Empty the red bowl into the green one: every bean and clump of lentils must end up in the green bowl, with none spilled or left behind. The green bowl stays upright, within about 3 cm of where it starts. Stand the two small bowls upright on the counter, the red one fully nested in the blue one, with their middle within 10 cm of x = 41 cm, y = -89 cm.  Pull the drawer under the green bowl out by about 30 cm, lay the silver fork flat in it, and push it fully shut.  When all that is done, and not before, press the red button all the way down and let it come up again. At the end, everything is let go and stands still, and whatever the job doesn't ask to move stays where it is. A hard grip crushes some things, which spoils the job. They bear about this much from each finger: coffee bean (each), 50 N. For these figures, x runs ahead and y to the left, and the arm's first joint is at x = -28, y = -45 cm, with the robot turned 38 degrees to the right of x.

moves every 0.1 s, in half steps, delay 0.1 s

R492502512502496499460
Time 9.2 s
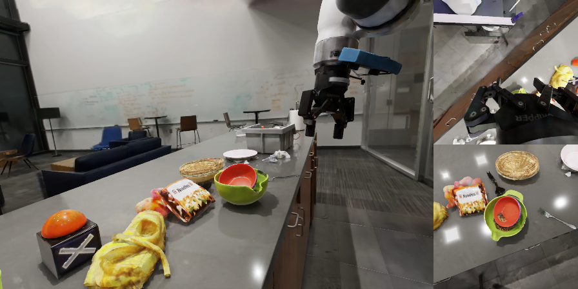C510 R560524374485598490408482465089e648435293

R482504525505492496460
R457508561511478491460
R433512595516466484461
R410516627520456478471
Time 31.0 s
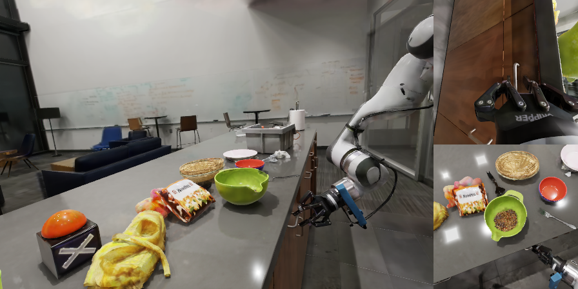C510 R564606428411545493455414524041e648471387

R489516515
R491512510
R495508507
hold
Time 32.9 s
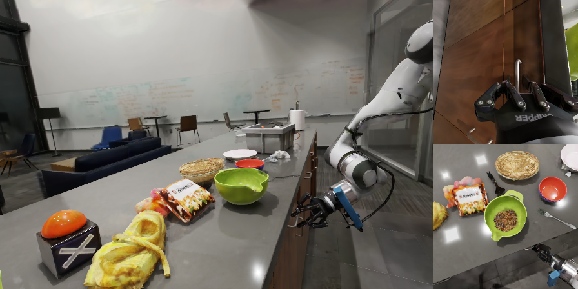C510 R562608430410544496456413523041e649474389

hold
hold
hold
R500500500500500500460
R500500500500500500460
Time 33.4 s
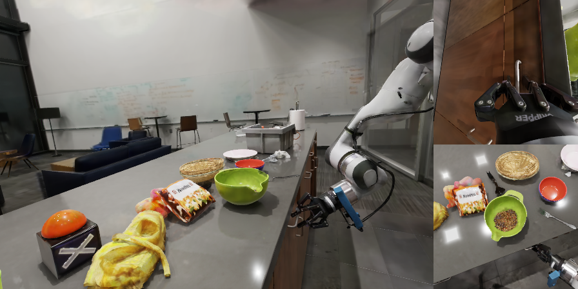C510 R562608430410544495456413523040e649474389

R500500500500500500461
R500500500500500500471
R501500502500500500482
R503500500499500498491
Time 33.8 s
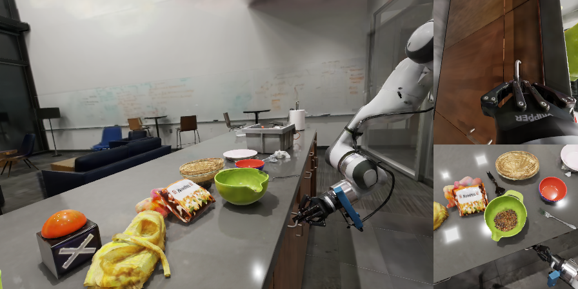C510 R562608430410544495456413523010e649474389

R503500500499500498491
R503500500499500498491
R507500496
R512502495
R528502487
R543502477
R570502462
R591502453
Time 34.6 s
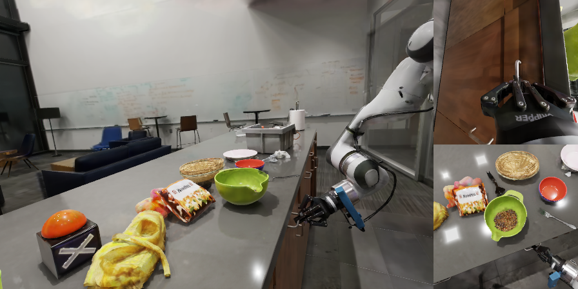C510 R564608429411545496456414524010e650473388

R612500441
R625500435
R633500431
R633502431
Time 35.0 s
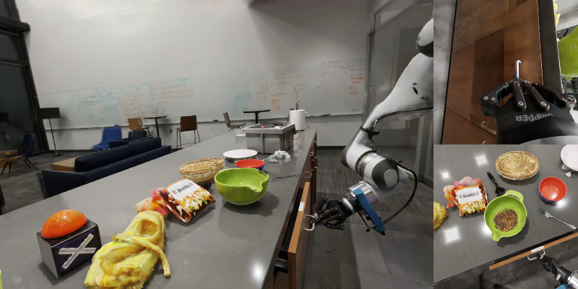C510 R577608422411545496456414524010e654469385

R628502432
R625502435
R624502436
R621502436
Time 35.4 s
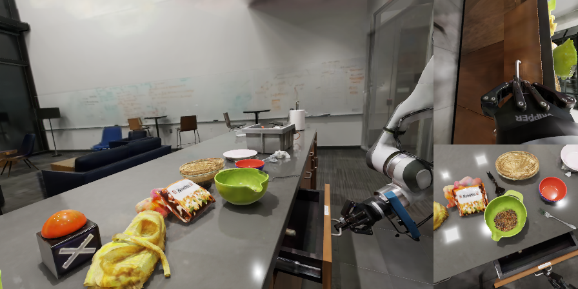C510 R595608413411545496456414524010e661466380

R621502436
R621502436
R616502440
R610502442
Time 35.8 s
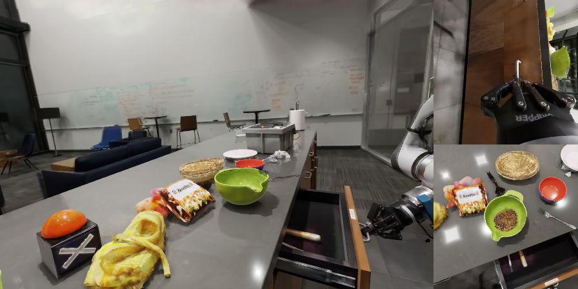C510 R612608404411545496456414525010e667463376

R592502452
R578502459
R555502470
R539502478
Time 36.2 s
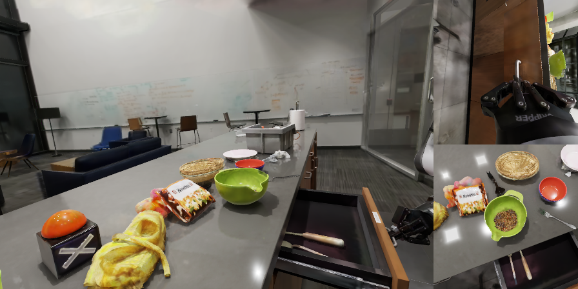C510 R625608397411545497456414525010e671462372

R523502486
R514502491
R509502495
R509502495
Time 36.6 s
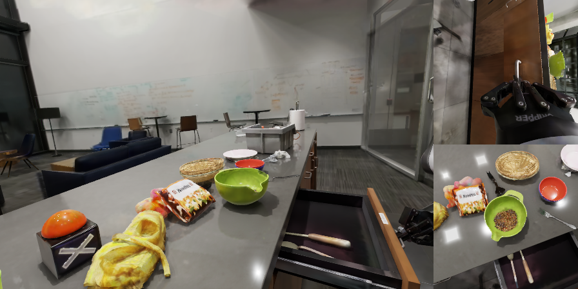C510 R628608396411545497456414525010e672462371

R509502495
R507502496
R505502496
hold
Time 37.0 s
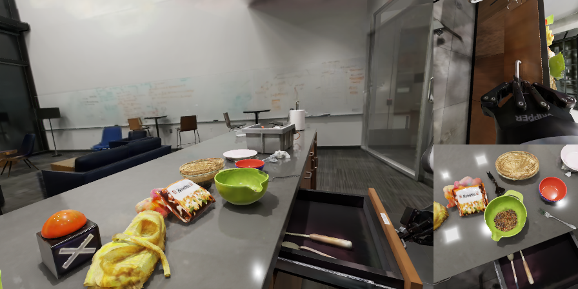C510 R629608395411545496455414524010e672462371

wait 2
R496502501
R496502501
R496502501
R496502501
R497502503501500502531
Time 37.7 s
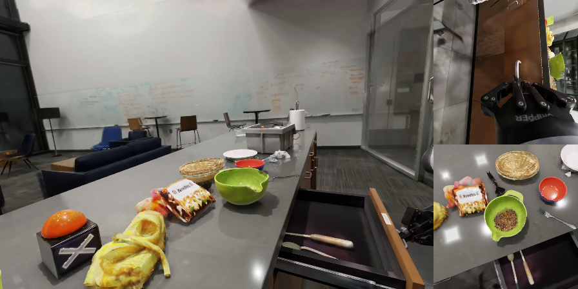C510 R629608395411545495455414524010e673462371

R497502503501500502531
R497502503501500502531
R498500501501502502521
R513494503498502494511
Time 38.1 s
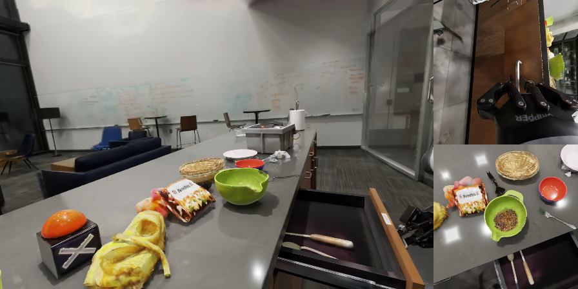C510 R629608395411545495456413523034e673463371

R527486504494502490500
R552470506491502479500
R573456507484502469500
R572426521482510466500
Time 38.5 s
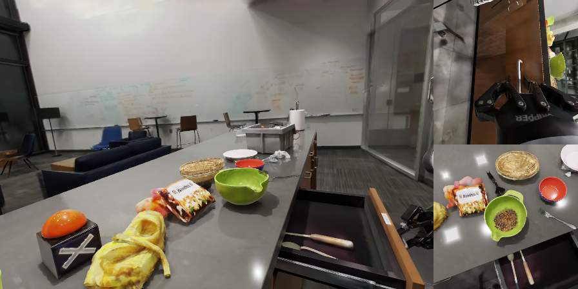C510 R632608395412547494453415525041e672461370

R559400537482518463500
R538368552484530462500
R522346557484536462500
R503336566484544459500
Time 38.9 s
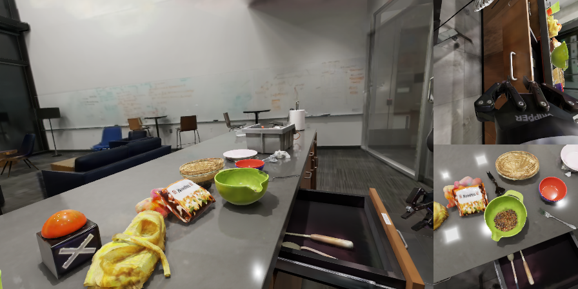C510 R643594404419559498445426538041e663448360

R486332571485550457500
R452348577483554454500
R419366578483556452500
R384396576483554452500
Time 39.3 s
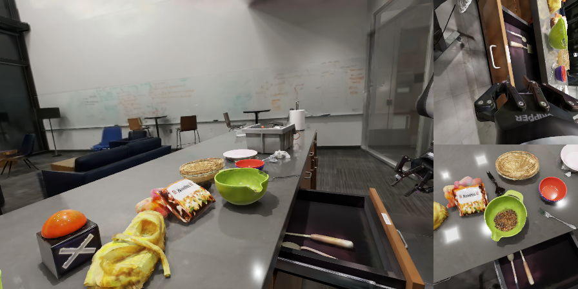C510 R641575415431572506441439554041e649436345

R363420573482552453500
R356436568483550454500
R360446567483548457500
R370454566483546457500
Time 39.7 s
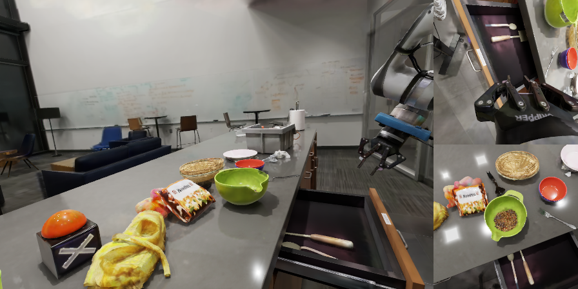C510 R620562428451587510443460572041e634431331

R414466553490536469500
R415468560491534474500
R446478548495528481500
R426484564492530478500
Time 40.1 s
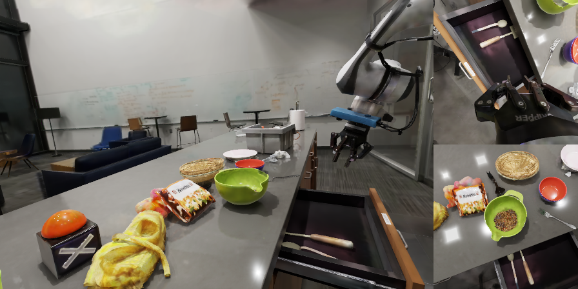C510 R605557434469595509449476582041e630431330

R438490554496522485500
R408490571493526482500
R387498586491528479500
R364506603488532476500
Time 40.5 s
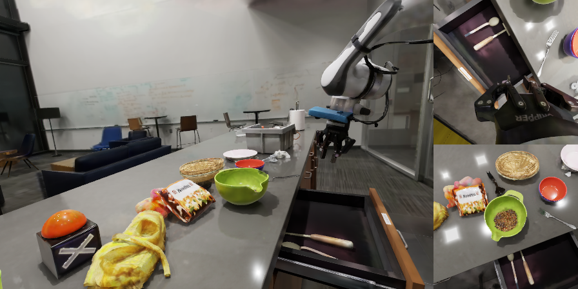C510 R596555442481598508456484588041e629433337

R348526614486530480500
R348544621487528485500
R362560622487526487500
R374570621488522489500
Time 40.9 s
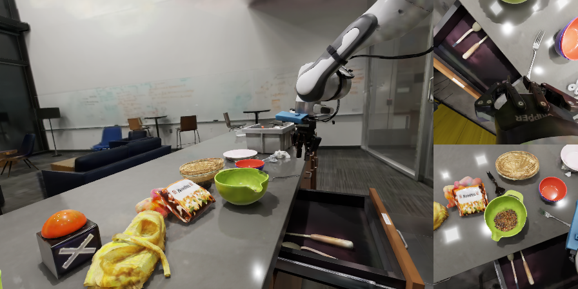C510 R577557455495600505465494594041e628440355

R400560599491518492500
R419544578493514495500
R444522549497510497500
R463502531499506498500
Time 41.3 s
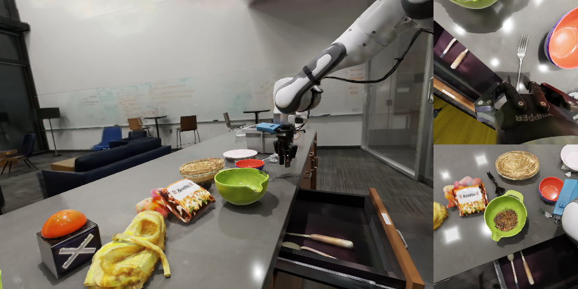C510 R565566467499600500472500596041e623452373

R473492515
R478486505
R480488501
R479490497
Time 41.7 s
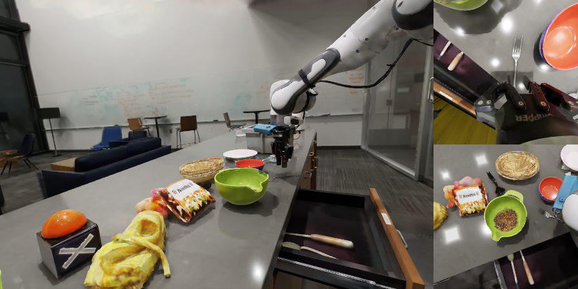C510 R564567471500600499474501597041e622456376

R482494497
R489496496
R496498498
hold
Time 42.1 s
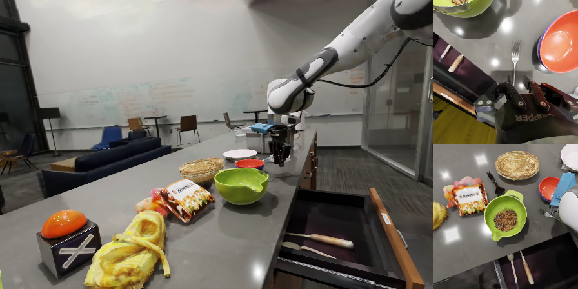C510 R561566470500600500474500597041e620456376

hold
hold
hold
hold
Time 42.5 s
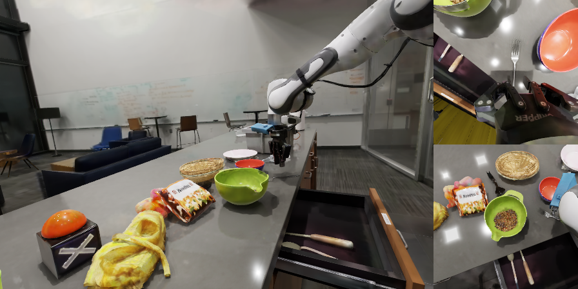C510 R562566471500600500475500597041e620456376

hold
R495512497
R490526498
R489542496
R489552499
R488554502
R490548506
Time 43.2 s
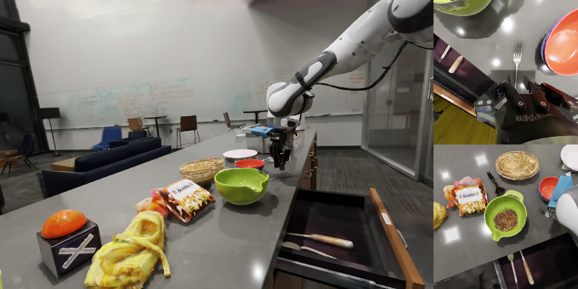C510 R561570469501600498475502597041e620458377

R492540509
R493532511506500501500
R496526511506500501500
R496524511506500501500
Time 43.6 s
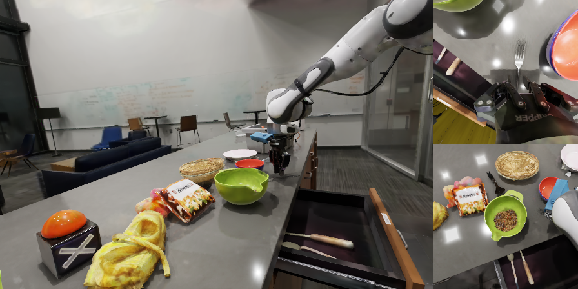C510 R561576469500600497475503597041e619460379

R495526509506500501500
R495526509506500501500
R493520511507500499500
R493516511508500501500
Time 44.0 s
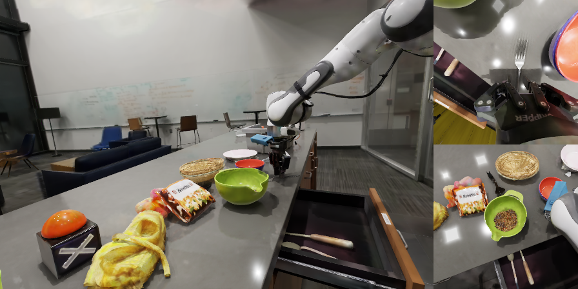C510 R561578469500600497475503597041e619461379

R495510512507500502500
R495508509506498501500
R498506510
R496506508
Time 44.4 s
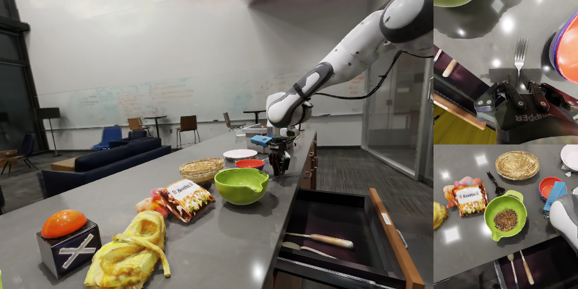C510 R560579469500600498475502597041e618461380

R498506507
R498506504
R500504500
hold
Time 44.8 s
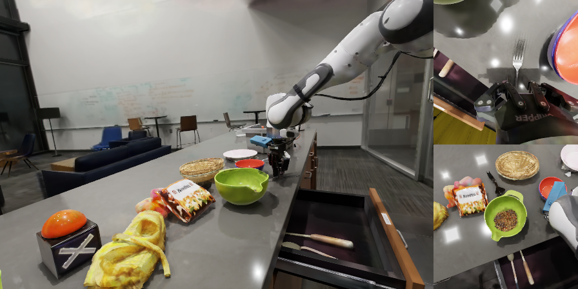C510 R560580470500600499474501597041e618462380

hold
hold
hold
hold
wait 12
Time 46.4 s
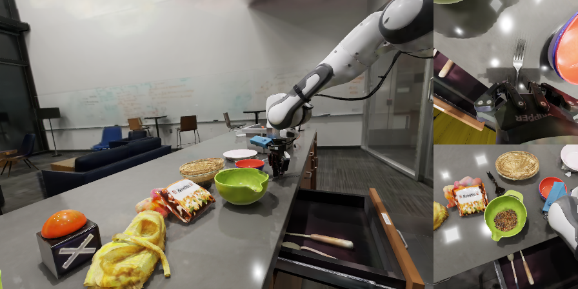C510 R560580470500600500474500597041e618462380

hold
hold
R500500500500502500460
R498500501500502500460
R498500501500500500462
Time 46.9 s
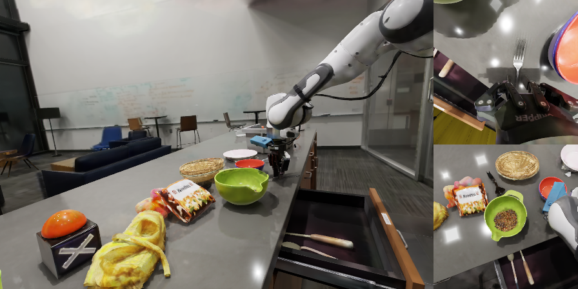C510 R560580470500600500475500597033e618461380

R498500501500500500472
R498500501500500500482
R498500501500500500492
R498500501500500500495
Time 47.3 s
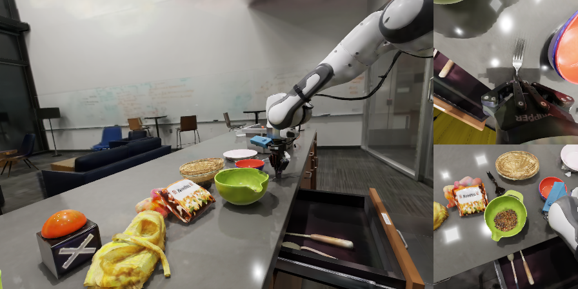C510 R560580470500600500475500597005e618461380

R498500501500500500495
R503484500500500500495
R504470499
R515438490500498500495
R525412480498496501495
R557418447497486500495
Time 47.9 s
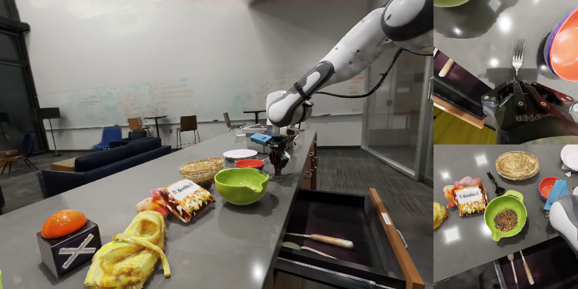C510 R560576471500600502475498597005e619459378

R585432414496476501495
R610460379493464501495
R625480359493458504495
R631492351495454504495
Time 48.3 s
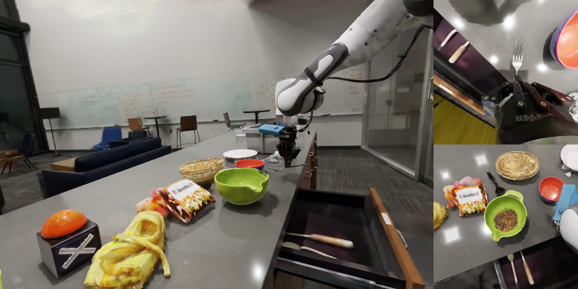C510 R571567463502600502464499593005e623449368

R633496347495452504495
R622516359498456504495
R607534372500460503495
R574572404501470504495
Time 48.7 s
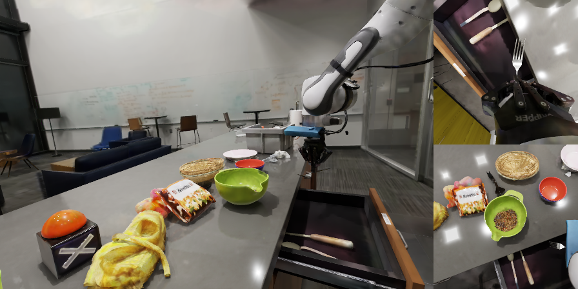C510 R591568445502600500445501583005e629439354

R545602432501478504495
R519624463499486506495
R504638486500490503495
R495642504500494503495
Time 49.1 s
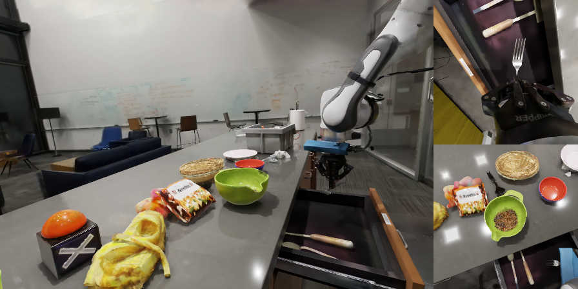C510 R600582433501600501437500578005e630438352

R488642510
R485616513
R484588518
R486564524
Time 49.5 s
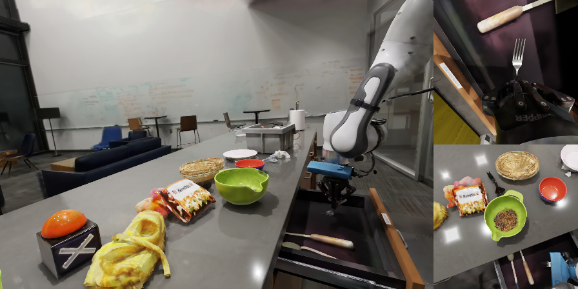C510 R600600431500600500436500577005e630445365

R488550526
R488544523
R488544520
R490534519
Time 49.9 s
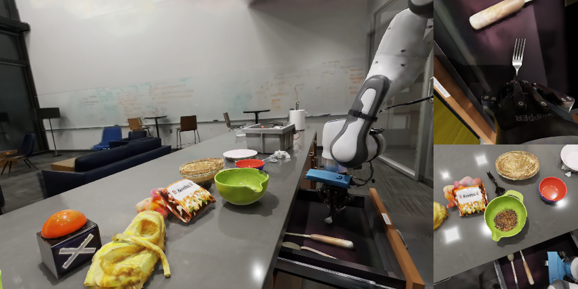C510 R600606432500600500436500577005e629449370

R491526518
R491518518
R491512518
R491510518
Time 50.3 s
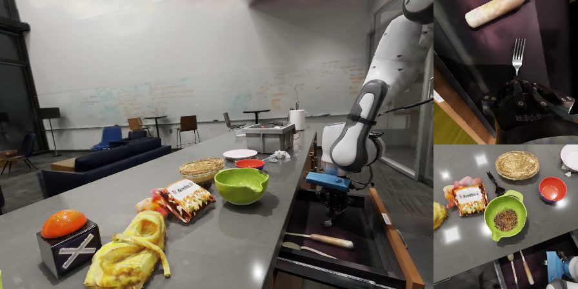C510 R600609432500600500436500577005e628451372

R492510515
R492510512
R495510507
R498506504
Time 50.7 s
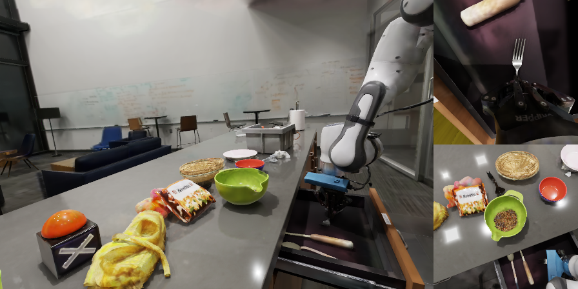C510 R599609434500600501436499577005e628452373

R500504500
R502504499
R502504496
R502504496
R502504496497500500522
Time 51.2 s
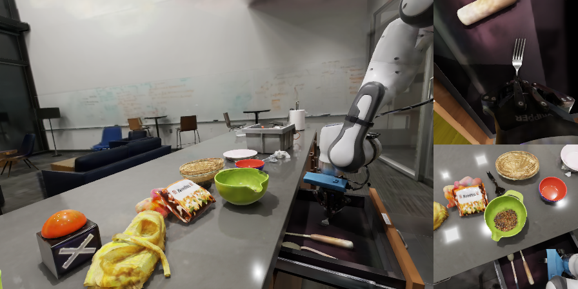C510 R599610435500600501436499577005e628453374

R502504496497500500522
R502504496497500500521
R502500499497500500511
R501482502
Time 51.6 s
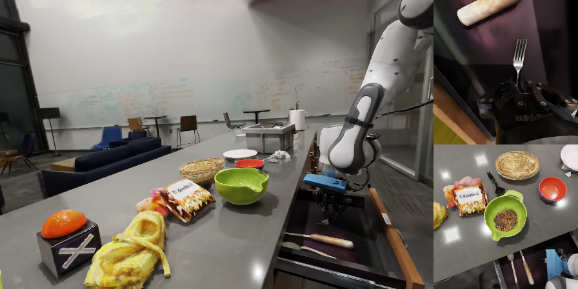C510 R598611434500600500436500577026e628453374

R503470500
R502436499
R502402499
R511366491503498503500
